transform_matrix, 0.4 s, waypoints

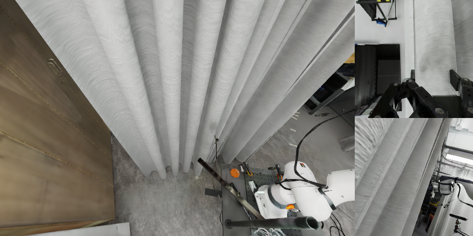R 736 -248 544, 75 49 -44, -55 84 1, 63. Camera -182 588 1143, 55 7 -83, 13 -99 0
matrix: -0.372 -0.546 0.750 0.736 -0.235 0.837 0.493 -0.248 -0.898 0.007 -0.440 0.544; gripper: 0.063

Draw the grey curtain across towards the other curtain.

matrix: -0.347 -0.556 0.755 0.702 -0.238 0.831 0.503 -0.264 -0.907 -0.005 -0.421 0.570; gripper: 0.088
